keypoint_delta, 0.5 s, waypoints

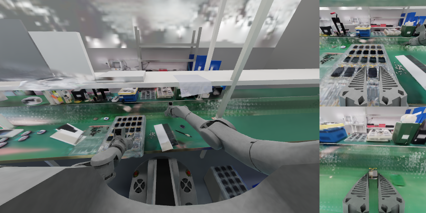R 77 573 810, -12 60 79, 99 1 15, 34. L -218 501 436, -9 53 85, 99 0 10, 46. Base. Camera 594, 0 52 86, 100 1 0

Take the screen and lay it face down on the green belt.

R500501500482500497518500503 L501506500501502500492501498 B500500500
